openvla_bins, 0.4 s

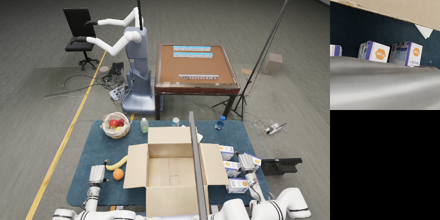R 472 344 1147, -37 30 88, -8 -95 29, 92, tips -29 75 133, -42 155 140, -39 72 81, -50 83 67, -67 79 58. L -365 387 1109, 49 15 86, -5 -98 20, 104, tips 28 65 137, 46 159 142, 39 75 76, 52 82 65, 66 79 53. Camera 1277, 1 -66 -75

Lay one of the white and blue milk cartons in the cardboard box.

121 92 181 58 163 136 216 128 128 128 128 128 128 128 128 128 128 128 128 128 128 128 128 128 128 128 128 128 255 128 128 128 128 128 128 128 128 128 128 128 128 128 128 128
